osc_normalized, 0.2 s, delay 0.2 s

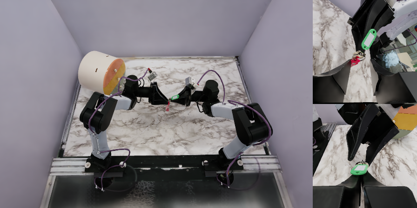R 294 -49 189, 6 100 -1, 100 -6 -2, 2. L 295 -11 181, -9 -100 0, -75 6 66, 44. Camera -173 44 954, 50 -1 -87, -2 -100 0

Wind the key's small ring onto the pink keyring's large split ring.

[0.000, 0.000, 0.000, 0.000, 0.000, 0.000, 1.00, 0.001, -0.001, -0.002, 0.000, 0.000, 0.000, 0.01]
